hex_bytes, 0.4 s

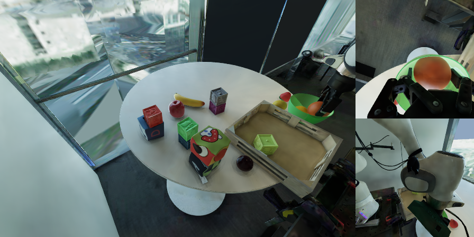R 573 435 467, 0 100 1, -54 1 -84, 78. Camera 505, -2 71 70, 100 2 0

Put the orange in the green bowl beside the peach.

8008007FC7FE8068001AB
